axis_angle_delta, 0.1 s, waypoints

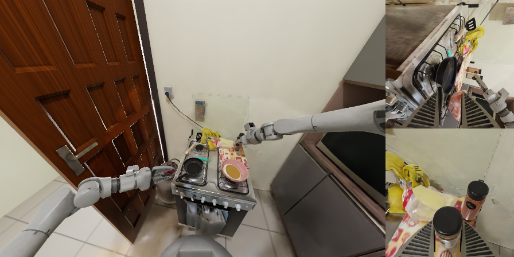R 710 -329 126, 65 7 -75, 10 -99 0, 47. L 453 152 123, 51 -78 -35, 32 -20 92, 38. Base. Camera 51 25 665, 85 -1 -53, 0 -100 0

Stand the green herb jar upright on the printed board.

right position: -3.7 7.7 0.0; rotation: -0.74 0.61 0.29 0.3; gripper: 4.2
left position: 0.0 -0.1 0.0; rotation: -0.80 -0.20 0.57 0.3; gripper: 4.0
base: 0.0 0.0 0.0
